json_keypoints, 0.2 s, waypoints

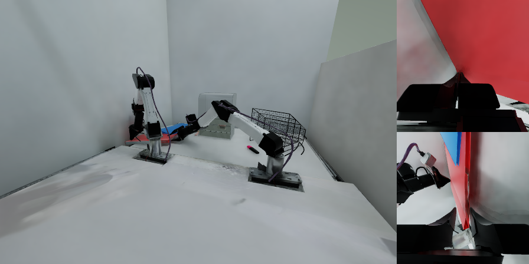R 225 339 34, -3 92 -40, 2 -40 -92, 33. L 151 614 19, -3 29 -96, -6 -95 -29, 0. Camera -700 -224 399, 89 34 -29, 36 -93 0
{"right": {"points": [228.7, 229.1, 82.0, 224.7, 349.7, 58.7, 225.8, 328.6, 10.1]}, "left": {"points": [155.3, 578.4, 133.7, 150.9, 604.2, 16.2, 152.0, 623.3, 22.0]}}

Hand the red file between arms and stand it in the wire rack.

{"right": {"points": [228.7, 234.1, 81.4, 225.5, 348.1, 42.8, 225.5, 340.1, 24.5]}, "left": {"points": [155.2, 578.4, 133.9, 150.9, 604.1, 16.3, 152.0, 623.2, 22.2]}}
